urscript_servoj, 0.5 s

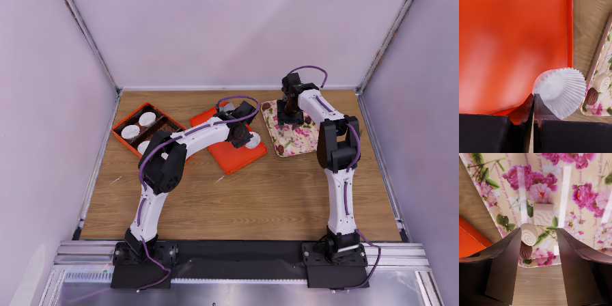R joints 12 132 113 -51 4 11, 488 -199 64, 35 0 -94, 1 -100 0, 45. L joints -42 124 99 -37 -17 -65, 403 -19 82, 53 -8 -84, 39 -86 33, 2. Camera -192 11 952, 53 2 -85, 1 -100 -2
servoj([0.2142, 2.3058, 1.9665, -0.8838, 0.0710, 0.1955]) # right
rq_move(122) # right
servoj([-0.7276, 2.1693, 1.7261, -0.6398, -0.2967, -1.1432]) # left
rq_move(250) # left

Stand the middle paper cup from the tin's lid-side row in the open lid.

servoj([0.2124, 2.3037, 1.9545, -0.8733, 0.0695, 0.1911]) # right
rq_move(120) # right
servoj([-0.7259, 2.1716, 1.7285, -0.6438, -0.3194, -1.1597]) # left
rq_move(253) # left
